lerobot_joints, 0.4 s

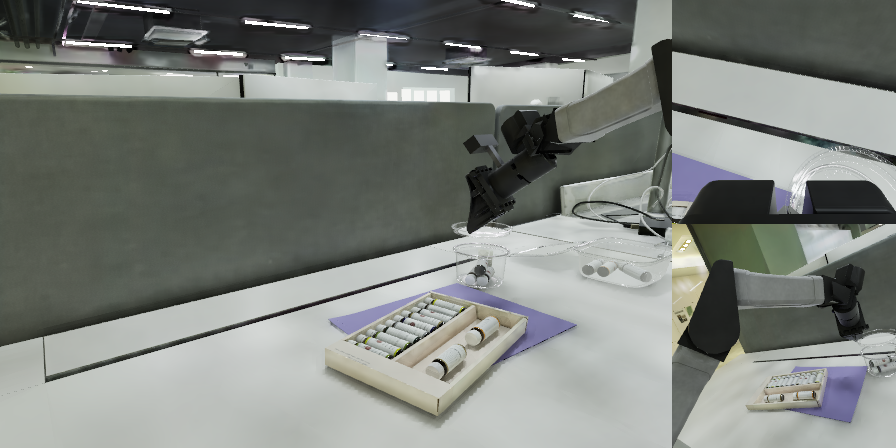R joints -23 142 124 -25 -29 -25, 599 -177 130, 77 21 -60, 26 -97 -1, 0. Camera 56 535 330, 80 -56 -21, -57 -82 -3
{"j1.pos": -22.6, "j2.pos": 142.3, "j3.pos": 123.7, "j4.pos": -24.8, "j5.pos": -29.2, "j6.pos": -24.5, "grip.pos": 0}

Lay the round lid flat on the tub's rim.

{"j1.pos": -22.6, "j2.pos": 142.4, "j3.pos": 123.5, "j4.pos": -25.5, "j5.pos": -29.2, "j6.pos": -24.6, "grip.pos": 0}
